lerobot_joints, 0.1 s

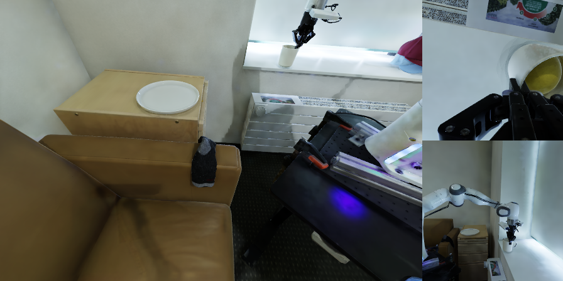R joints -6 59 -52 -79 50 112 -31, 539 -464 165, 0 7 -100, 58 81 5, 6. Camera 155 574 423, 48 -50 -72, -68 -73 6
{"j1.pos": -6.0, "j2.pos": 59.2, "j3.pos": -51.8, "j4.pos": -79.2, "j5.pos": 50.0, "j6.pos": 112.0, "j7.pos": -31.1, "grip.pos": 6}

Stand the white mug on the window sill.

{"j1.pos": -7.3, "j2.pos": 59.7, "j3.pos": -51.0, "j4.pos": -77.4, "j5.pos": 51.4, "j6.pos": 113.0, "j7.pos": -31.4, "grip.pos": 0}
